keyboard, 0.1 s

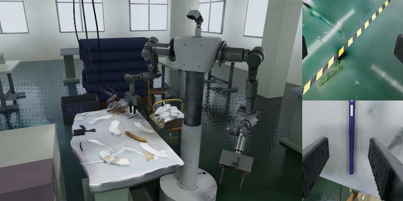R -170 823 1940, -1 100 1, -72 -1 69, 41. L 427 851 1000, -36 70 -61, -87 -1 50, 94. Base. Head -50 50. Camera 877, 0 34 94, 100 0 0

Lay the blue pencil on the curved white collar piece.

R> d1 f3 w2 x1
